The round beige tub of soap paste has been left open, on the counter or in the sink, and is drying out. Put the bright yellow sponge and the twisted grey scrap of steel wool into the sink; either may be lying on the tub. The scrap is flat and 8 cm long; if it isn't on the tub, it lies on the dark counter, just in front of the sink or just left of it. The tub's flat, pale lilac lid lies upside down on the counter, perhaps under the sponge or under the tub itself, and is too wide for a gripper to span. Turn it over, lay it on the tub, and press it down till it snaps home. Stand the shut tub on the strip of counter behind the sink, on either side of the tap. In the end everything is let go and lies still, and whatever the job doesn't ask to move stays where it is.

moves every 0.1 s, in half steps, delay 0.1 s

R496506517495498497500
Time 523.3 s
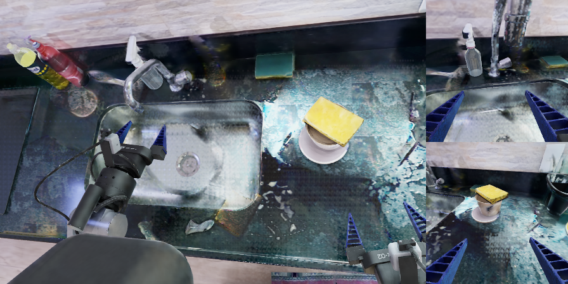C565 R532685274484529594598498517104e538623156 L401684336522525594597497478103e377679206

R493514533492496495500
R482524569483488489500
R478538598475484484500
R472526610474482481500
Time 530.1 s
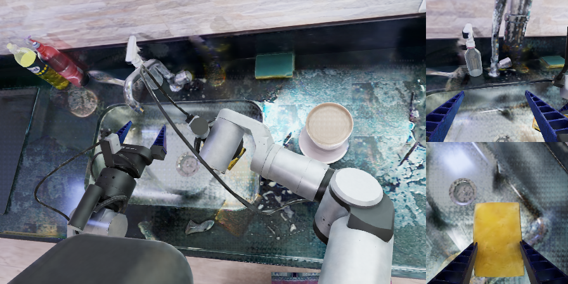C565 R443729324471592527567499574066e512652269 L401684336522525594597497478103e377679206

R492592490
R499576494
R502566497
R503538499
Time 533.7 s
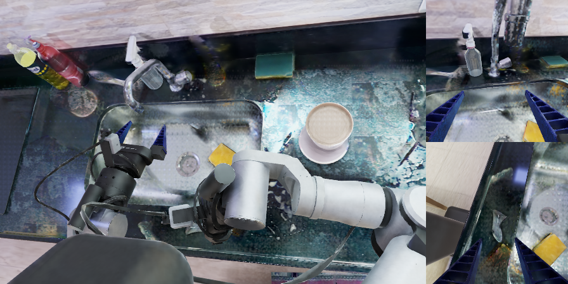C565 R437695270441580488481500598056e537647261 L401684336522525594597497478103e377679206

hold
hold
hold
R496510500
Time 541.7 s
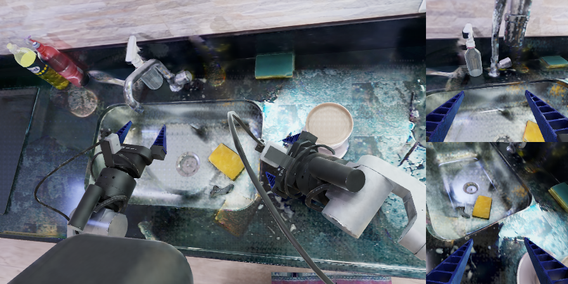C565 R488692309446565553560486579094e566632223 L401684336522525594597497478103e377679206

R608466502504548517509e518454409
R613478498499548516500
R613490498496546514500
R608498498493544515500
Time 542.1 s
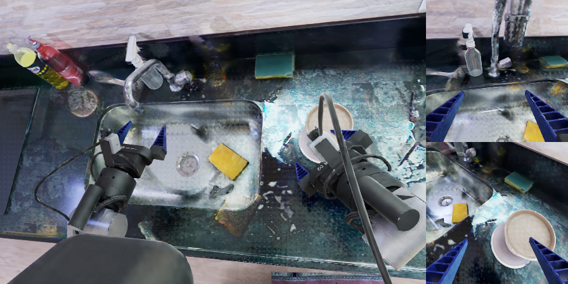C565 R508686310458559569582492557103e569624208 L401684336522525594597497478103e377679206

R581500500495532511500
R552500500498520506500
R522500500498510503500
R507502500
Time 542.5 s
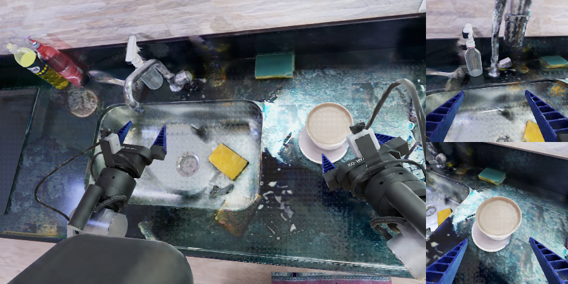C565 R522686310469559575592499539103e568622201 L401684336522525594597497478103e377679206

hold
hold
hold
hold
R496526502
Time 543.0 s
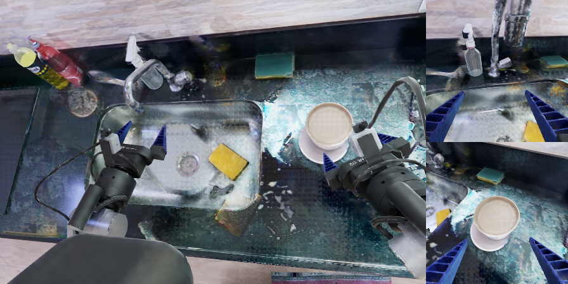C565 R522686310469559575592500539103e568624201 L401684336522525594597497478103e377679206

R493552507
R491560511
R489556517
R487548525
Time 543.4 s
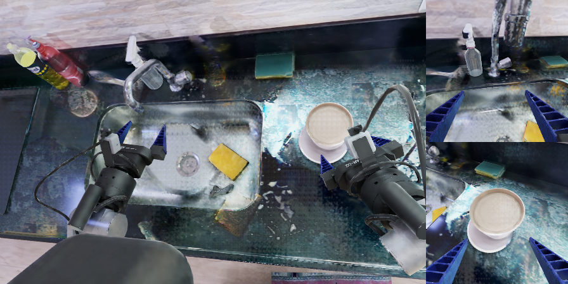C565 R521697312469559575592500538103e566633203 L401684336522525594597497478103e377679206

R485542531
R486528534
R486520534
R486512534
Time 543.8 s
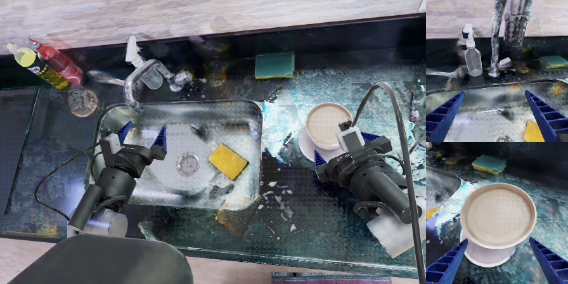C565 R518704319469559575592501538103e564642208 L401684336522525594597497478103e377679206

R487510532
R490508531
R488508530
R491506518
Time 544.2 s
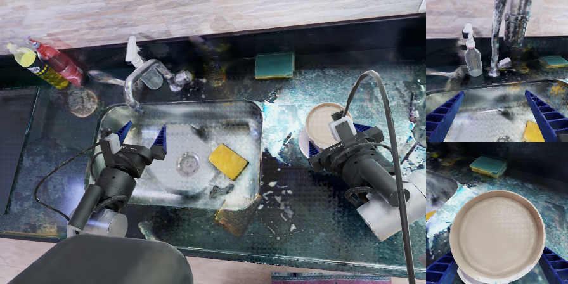C565 R515705325469559575592501538103e562646213 L401684336522525594597497478103e377679206

R496502507
R500500500501498498477
R500500500501498498477
R498500499500500500487
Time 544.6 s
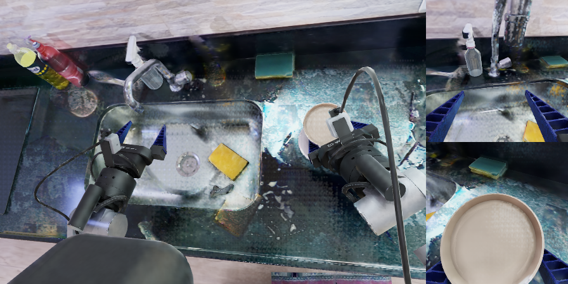C565 R515706326469559575592500538094e561647215 L401684336522525594597497478103e377679206

R498500499500500500487
R498500499500500500487
R500490500
R500482500
R501462503
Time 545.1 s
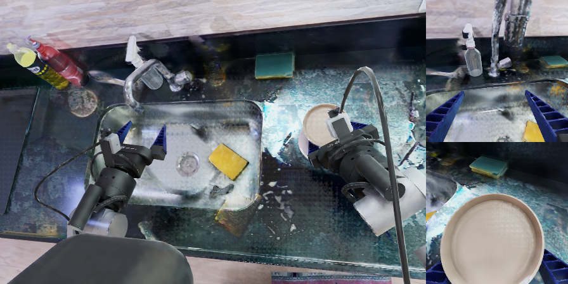C565 R515705325469560574592500539094e562646215 L401684336522525594597497478103e377679206

R498442506
R498448506
R496462507
R497478505
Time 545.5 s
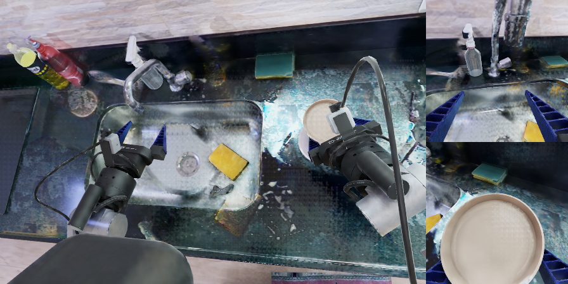C565 R515698325469560574592500538094e563643215 L401684336522525594597497478103e377679206

R498484506
R498490506
R498490506
R498490506
R498490506
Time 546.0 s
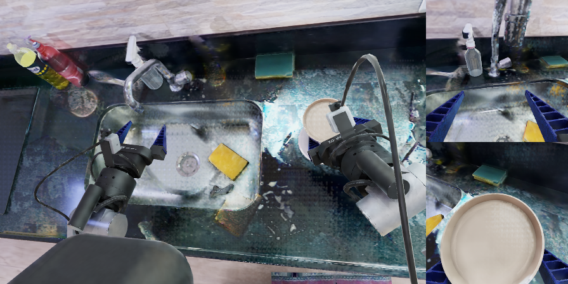C565 R515697325469560574592500538094e564642215 L401684336522525594597497478103e377679206

R500492504
R501496503
hold
hold
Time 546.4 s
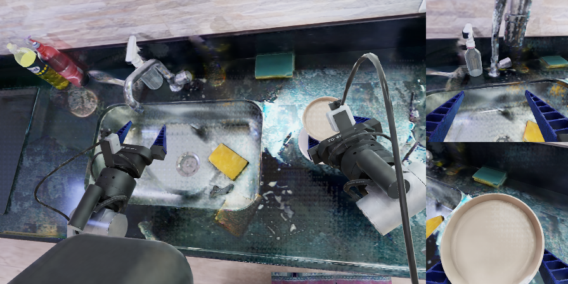C565 R515696326469559574592500538094e563643217 L401684336522525594597497478103e377679206

hold
R489500510
R479500518
R452506534
R435508549
R418504557
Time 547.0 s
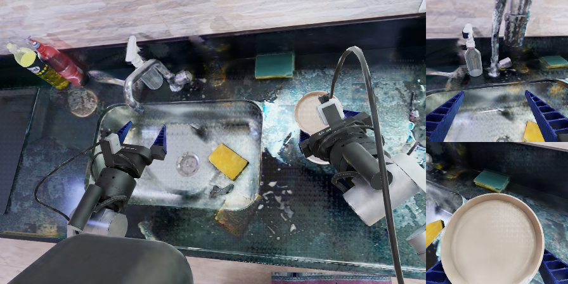C565 R507696333469559575592500538094e558649224 L401684336522525594597497478103e377679206

R418506561500498500490
R414508561
R416508560
R416508560
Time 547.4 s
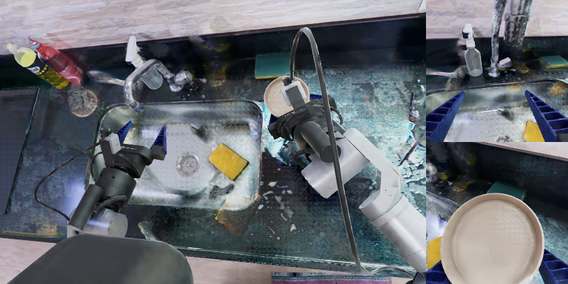C565 R489697346469558575592500539094e546657240 L401684336522525594597497478103e377679206

R416508560
R417510559
R417510559498498499490
R416512560
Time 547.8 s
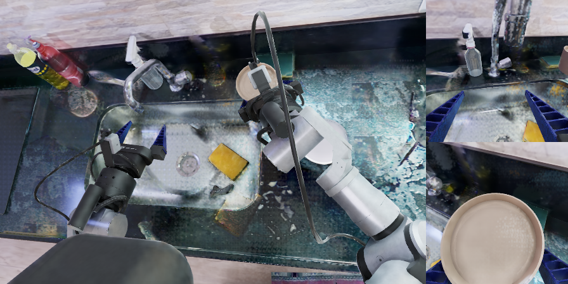C565 R472698359468559575592500539094e530659254 L401684336522525594597497478103e377679206

R418512561
R419514560
R421514561
R445526541
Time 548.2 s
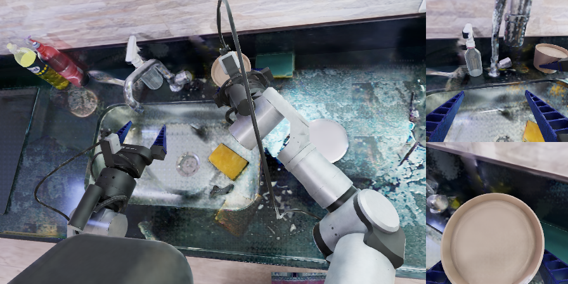C565 R455700372468559574592501539094e515657264 L401684336522525594597497478103e377679206

R472540522
R496540507
R497524501
R496512500e505490508
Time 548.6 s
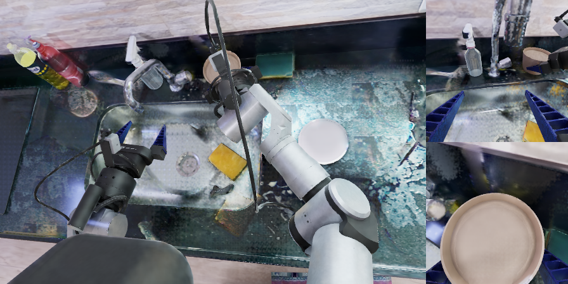C565 R452706375468559574592501539094e507655268 L401684336522525594597497478103e377679206

R495510497e507488507
R499506497
R499506497
R498504499498500499514
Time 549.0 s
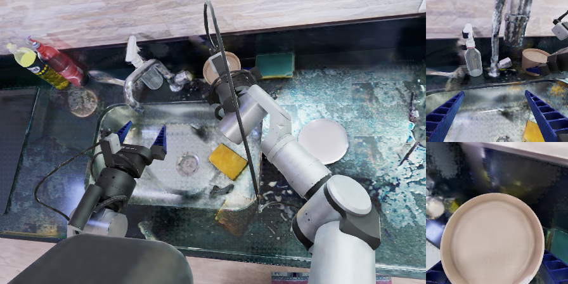C565 R452707375468559574592500539094e508654268 L401684336522525594597497478103e377679206

R498506499498500499511
R498504496498498499508
R502512494
R503510495
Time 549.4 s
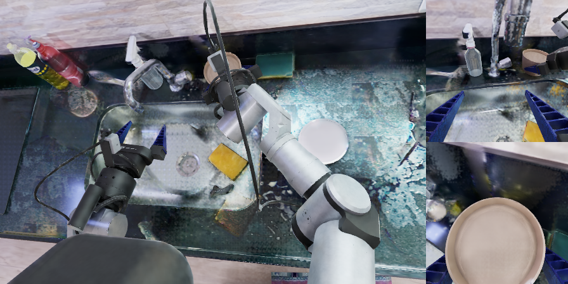C565 R451706375468559574592500540103e508653269 L401684336522525594597497478103e377679206

R502506497
R501504498
hold
hold
